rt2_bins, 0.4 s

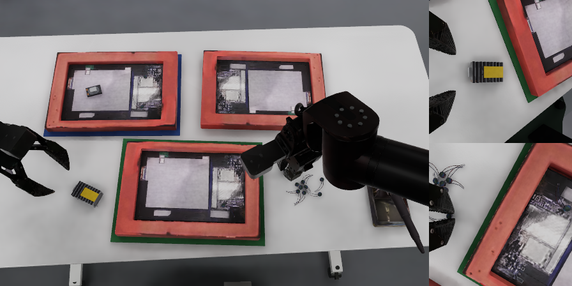R 452 -184 15, 1 0 -100, 88 47 1, 8. L 420 320 41, -20 -42 -88, -90 44 0, 53. Camera 161 -5 859, 39 -2 -92, -1 -100 2

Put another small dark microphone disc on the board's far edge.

0 126 168 154 128 128 130 255 128 128 128 128 128 128 110
